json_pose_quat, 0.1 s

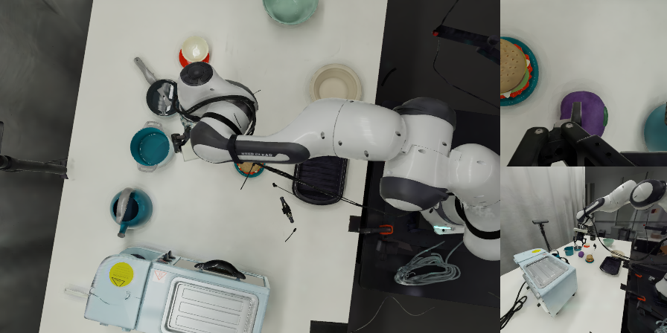R 723 -51 142, 1 39 -92, 92 36 17, 75. Camera 585 52 1378, 0 -6 -100, -99 -13 1
{"arm": {"position": [0.723, -0.051, 0.142], "rotation": [0.104, -0.539, -0.818, -0.170], "gripper": 0.075}}

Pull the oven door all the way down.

{"arm": {"position": [0.688, -0.010, 0.175], "rotation": [0.084, -0.448, -0.859, -0.234], "gripper": 0.067}}
